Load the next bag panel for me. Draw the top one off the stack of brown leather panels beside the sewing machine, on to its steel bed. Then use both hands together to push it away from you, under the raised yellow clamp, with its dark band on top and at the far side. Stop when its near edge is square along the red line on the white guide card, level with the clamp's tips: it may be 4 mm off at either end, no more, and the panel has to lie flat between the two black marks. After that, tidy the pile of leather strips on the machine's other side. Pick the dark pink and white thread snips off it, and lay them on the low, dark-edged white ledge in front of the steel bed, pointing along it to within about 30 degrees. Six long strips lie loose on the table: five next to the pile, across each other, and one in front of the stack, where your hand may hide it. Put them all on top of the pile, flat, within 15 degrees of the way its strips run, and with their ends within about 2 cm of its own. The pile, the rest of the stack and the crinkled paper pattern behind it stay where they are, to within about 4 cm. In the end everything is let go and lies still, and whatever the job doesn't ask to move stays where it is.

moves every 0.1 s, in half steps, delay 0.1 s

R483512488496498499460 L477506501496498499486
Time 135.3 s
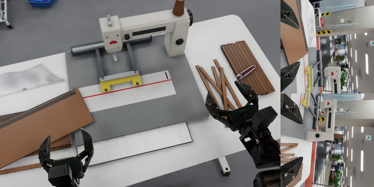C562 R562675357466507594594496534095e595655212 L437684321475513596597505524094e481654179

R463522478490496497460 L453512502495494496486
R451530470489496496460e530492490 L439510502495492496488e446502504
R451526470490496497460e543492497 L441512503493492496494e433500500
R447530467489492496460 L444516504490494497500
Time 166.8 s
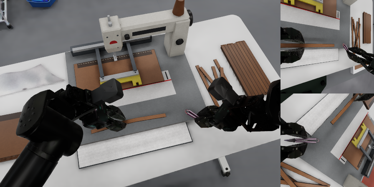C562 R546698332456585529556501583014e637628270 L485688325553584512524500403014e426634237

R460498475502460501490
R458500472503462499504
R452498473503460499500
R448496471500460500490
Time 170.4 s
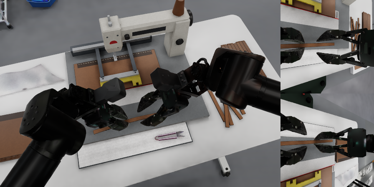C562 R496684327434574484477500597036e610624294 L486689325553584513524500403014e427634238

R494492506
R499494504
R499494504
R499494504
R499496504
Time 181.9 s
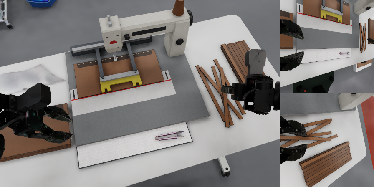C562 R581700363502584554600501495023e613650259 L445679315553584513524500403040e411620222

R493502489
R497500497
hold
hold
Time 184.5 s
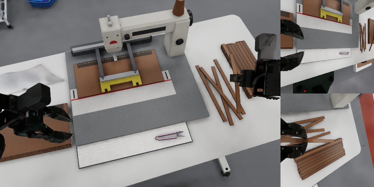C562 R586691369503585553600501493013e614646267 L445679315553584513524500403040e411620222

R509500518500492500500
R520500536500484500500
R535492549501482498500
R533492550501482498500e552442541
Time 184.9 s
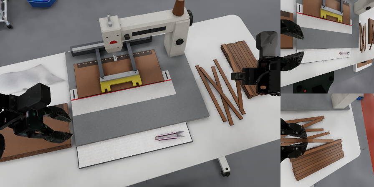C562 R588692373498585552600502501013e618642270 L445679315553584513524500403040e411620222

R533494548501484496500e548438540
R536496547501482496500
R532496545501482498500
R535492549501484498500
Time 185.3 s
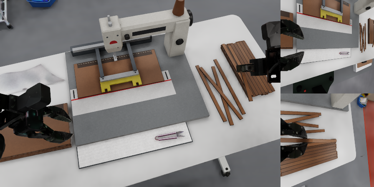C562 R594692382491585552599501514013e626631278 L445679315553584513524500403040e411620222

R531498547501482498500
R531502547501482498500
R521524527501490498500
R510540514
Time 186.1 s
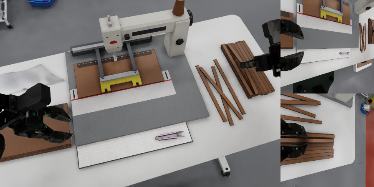C562 R600702391486585551596500526013e627624284 L445679315553584513524500403040e411620222

R498516499500500500514
R498506499500500500511
R498500499500500500508
R496498499
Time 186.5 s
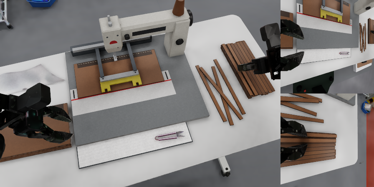C562 R600705391486585551597500526022e626625284 L445679315553584513524500403040e411620222

R487476488500496500500
R477456478500494500500
R471464472502492501500
R466486467502490501500
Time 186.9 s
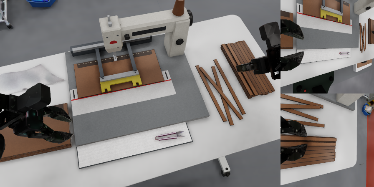C562 R597701388485585550596500529023e628625282 L445679315553584513524500403040e411620222

R465504458500488500500
R464504460500490500500
R466502462500490500500
R464502462500490500500
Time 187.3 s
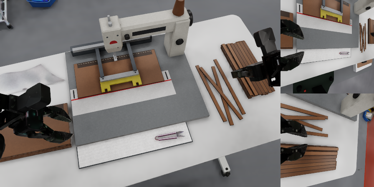C562 R590701380481585549593500536023e631626278 L445679315553584513524500403040e411620222

R466500462500490500500
R462502459500488500500
R480500477500494500500
R481500480500494500500
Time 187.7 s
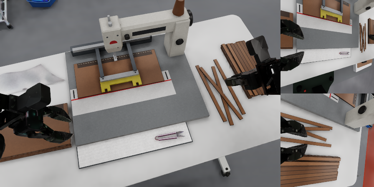C562 R583701373477585548591500542023e633628275 L445679315553584513524500403040e411620222

R479498479500494500500
R477500474500494500500e500512487
R488502486
R486500490499496502500
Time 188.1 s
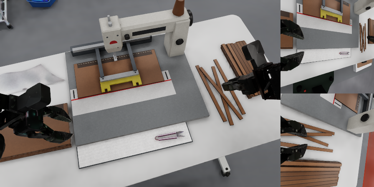C562 R579701369476585547589500545023e633629273 L445679315553584513524500403040e411620222

R488498490
R489498488
R490500486500496500500
R489500488
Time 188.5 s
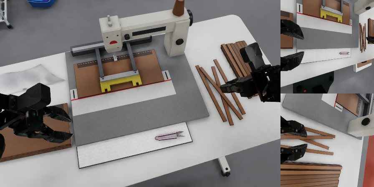C562 R577701367475585546588501547023e633630272 L445679315553584513524500403040e411620222

R490500491
R490500491500498500500
R491498495
hold
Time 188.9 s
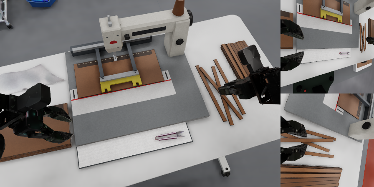C562 R575702365474585546587501548023e633630271 L445679315553584513524500403040e411620222

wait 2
R499520497
R501542496
R502546492
R500534492
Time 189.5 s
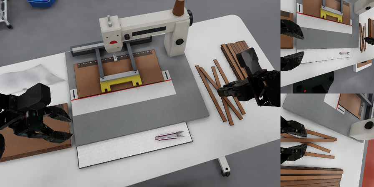C562 R575706365474585546587500549023e633631271 L445679315553584513524500403040e411620222

R499514497
R501506498
R500502500500500500486
R500502500500500500486
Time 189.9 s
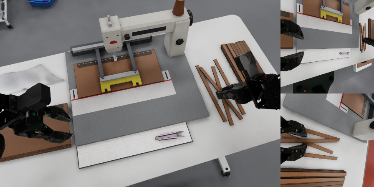C562 R575708365474585546587500549021e633631270 L445679315553584513524500403040e411620222

R499502497500500500489
R497504495500498500495
R504460501
R509418505
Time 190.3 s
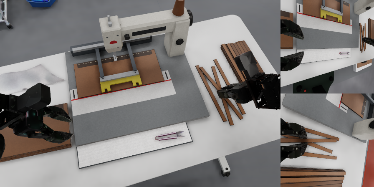C562 R575708364474585545587501549013e633631271 L445679315553584513524500403040e411620222

R538398545504502499505
R558406570
R545446550
R518476524
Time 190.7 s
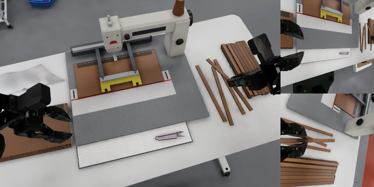C562 R582693370474585545587501549013e636625274 L445679315553584513524500403040e411620222

R501496504
R501498503
R501496504
R501496504
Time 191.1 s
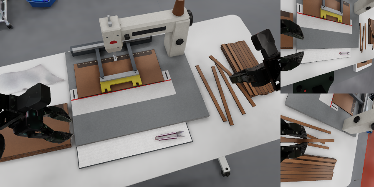C562 R583692371474585546587500549013e636624275 L445679315553584513524500403040e411620222

R501496504
R501496503
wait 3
R517500518500506500500
R534500533500510500500
R541498542500512500500
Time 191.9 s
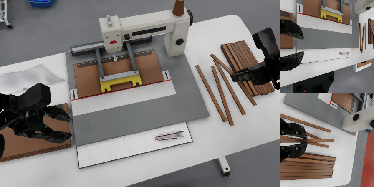C562 R585691373475585547588500547013e636623276 L445679315553584513524500403040e411620222

R540498540499514502500
R538500539499514502500
R540500540500514500500
R539498542500514500500
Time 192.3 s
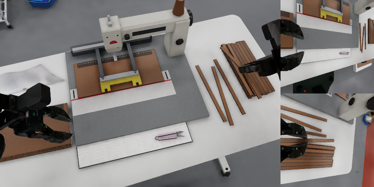C562 R594691381480585549592500538013e634622279 L445679315553584513524500403040e411620222

R538500541500512500500
R538502541500512500500
R538504539500514500500
R523524526499510502500
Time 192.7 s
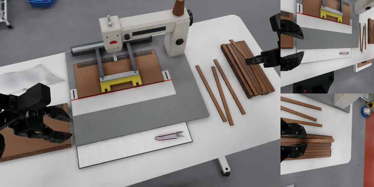C562 R602691390485585550596500529013e631621283 L445679315553584513524500403040e411620222

R510544514
R503560499
R501562496
R498554493
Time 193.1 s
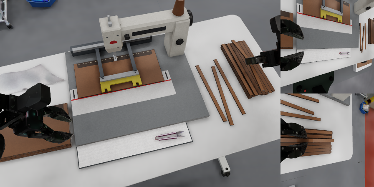C562 R605699393485584552596501526013e628622284 L445679315553584513524500403040e411620222

R499546491
R499524496498500499514
R500512494498500499511
R499502496500500500508
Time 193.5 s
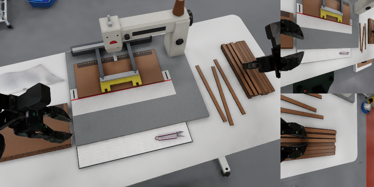C562 R605705393486585551596501526018e626624284 L445679315553584513524500403040e411620222

hold
R490482484
R479462475
R466472467
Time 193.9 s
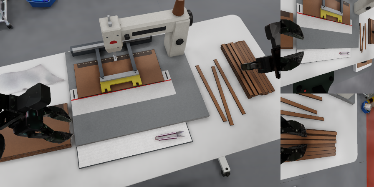C562 R603703391486585551597501526023e628625283 L445679315553584513524500403040e411620222

R464496462
R460512452
R460512454498496499500
R462510459
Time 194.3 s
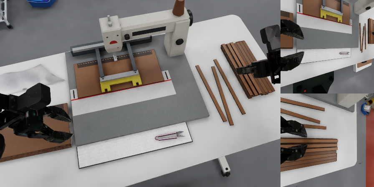C562 R596700384486585551596500526023e630628278 L445679315553584513524500403040e411620222

R469510465e493526477
R473508471e492526479
R483506482
R488504486
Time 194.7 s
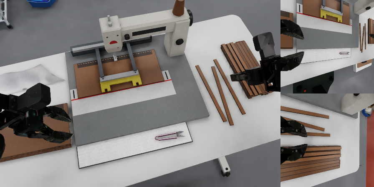C562 R590701378486585551596500528023e629632274 L445679315553584513524500403040e411620222

R488504484
R486506483
R488506484
R488506484
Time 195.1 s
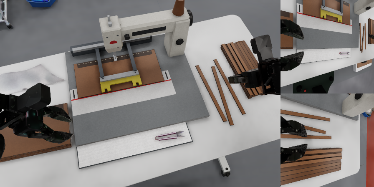C562 R588701376486585551596500528023e628633273 L445679315553584513524500403040e411620222

R488506486
R488506486
R493504489
R498504493
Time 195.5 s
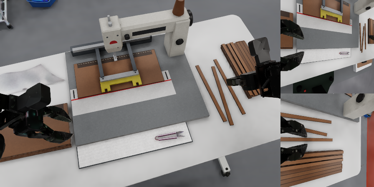C562 R586702374485585551596500528023e628634272 L445679315553584513524500403040e411620222

R501504496
R501504498
R501504498
R501502498
R499502497
hold
R497524495
R497546495
R497546491
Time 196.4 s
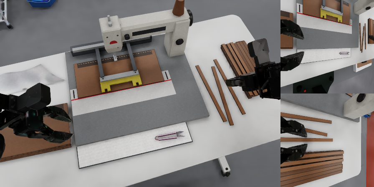C562 R586704374485585551596500527023e628635271 L445679315553584513524500403040e411620222

R498532493
R498512499
R499506497
R498502499500500500485
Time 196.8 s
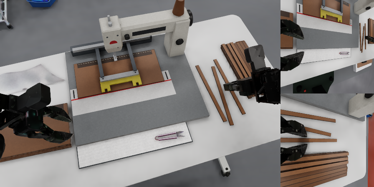C562 R585709373485585551596500528023e627636270 L445679315553584513524500403040e411620222

R498504499500500500485
R499504497500500500489
R499504496
R504458501
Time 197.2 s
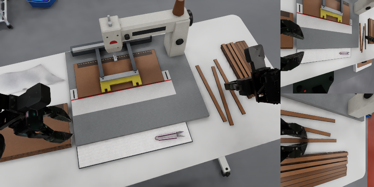C562 R585709373485585551596500527013e627636271 L445679315553584513524500403040e411620222

R509412505
R534392546504500501505
R557400574506500502500
R545442552
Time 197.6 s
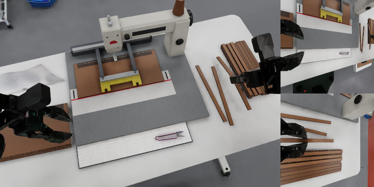C562 R589697375484586549596501529013e629632274 L445679315553584513524500403040e411620222

R516474524
R497496503
R499494504
R499492504
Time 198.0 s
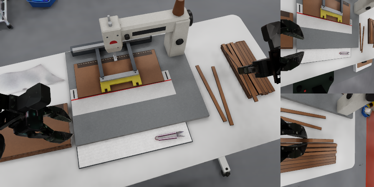C562 R593692379485585550596500528013e630628277 L445679315553584513524500403040e411620222

R499492504
R499494504
R501496504
R501496503
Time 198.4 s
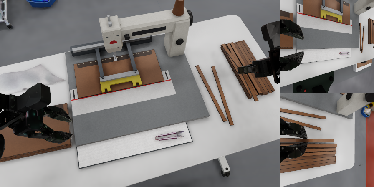C562 R593692379485585550596501528013e630628277 L445679315553584513524500403040e411620222

hold
hold
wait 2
R515500513
R532500527
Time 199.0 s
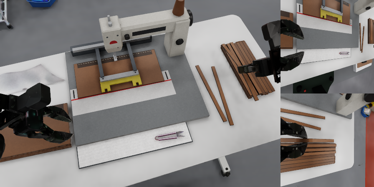C562 R593691380484585550596501528013e630627277 L445679315553584513524500403040e411620222

R544500534501502498500
R544500534
R542502534
R542500534500502500500
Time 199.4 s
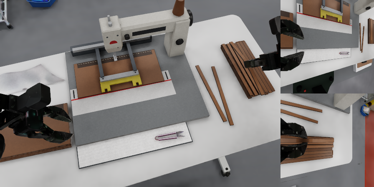C562 R601691387485585551596501528013e631623281 L445679315553584513524500403040e411620222

R540506533
R538512533
R524530518
R511546505
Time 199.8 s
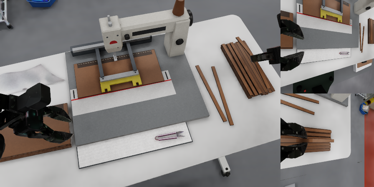C562 R608693393485585551596501527013e630620284 L445679315553584513524500403040e411620222

R499558497
R500564494
R499552491
R499540491
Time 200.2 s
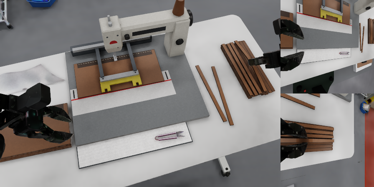C562 R609702394485584552596501527013e628622285 L445679315553584513524500403040e411620222

R499522496498502499514
R499512496498502499511
R499502497498500499508
hold
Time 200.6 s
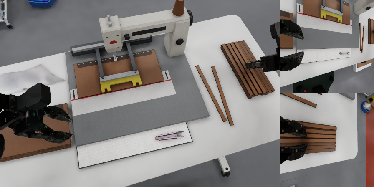C562 R609705394486585551596501526022e627623285 L445679315553584513524500403040e411620222

R486478490500500500540
R475460480500500500540
R464472474502500501533
R461496469500502500515
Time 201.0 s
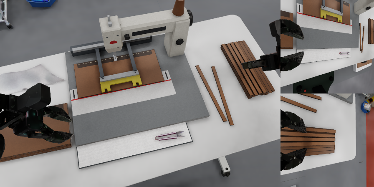C562 R605700391486585551597500526055e628624283 L445679315553584513524500403040e411620222

R456514461498500499505
R454512465
R455510463499500502500
R455512463
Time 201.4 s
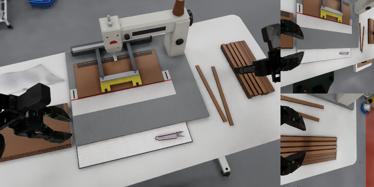C562 R597700385487585552597500525064e628628279 L445679315553584513524500403040e411620222

R455510463498502499500
R455510463
R452510464
R454510465499502502500
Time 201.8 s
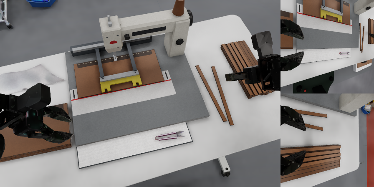C562 R589702379488585551597500524064e626633275 L445679315553584513524500403040e411620222

R455510463e478534476
R455510463
R460510467
R465510472
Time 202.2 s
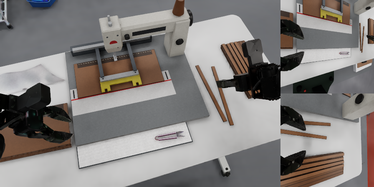C562 R580703372488585552597500523064e623639271 L445679315553584513524500403040e411620222

R472508477
R482506484
R485504487500502500500
R487504488
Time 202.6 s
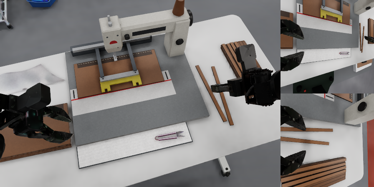C562 R576704369488585552597500522064e621641269 L445679315553584513524500403040e411620222

R482506484
R487506488
R487506488e501500498
R487506488e503500499
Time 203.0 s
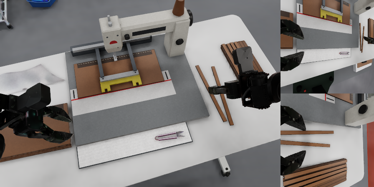C562 R573704367488585552598500522064e619643268 L445679315553584513524500403040e411620222

R489506488
R492506491
R495504494
R497504495
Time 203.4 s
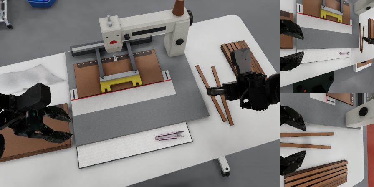C562 R571704366488585552598500522064e620643267 L445679315553584513524500403040e411620222

R497504495
R499504496
R499506496
R499504497
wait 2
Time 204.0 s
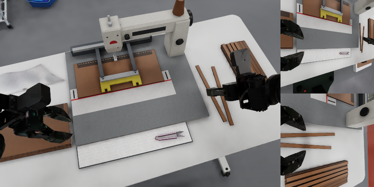C562 R571704365488585552598500522064e620643267 L445679315553584513524500403040e411620222

hold
R500524500
R500546500
R502546494
R502532494
R503510497498502499489
